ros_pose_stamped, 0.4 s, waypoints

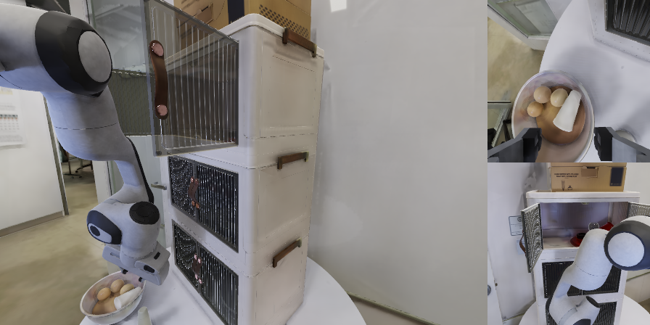R 427 206 153, 12 44 -89, 27 -88 -39, 47. Camera 82 -322 629, 90 40 -20, 41 -91 1
pose: {position: {x: 0.4273, y: 0.2065, z: 0.1530}, orientation: {x: -0.965, y: -0.119, z: -0.088, w: 0.214}}
gripper: {position: 0.0474}

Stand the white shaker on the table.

pose: {position: {x: 0.4230, y: 0.2229, z: 0.1478}, orientation: {x: -0.990, y: -0.045, z: 0.010, w: 0.132}}
gripper: {position: 0.0438}
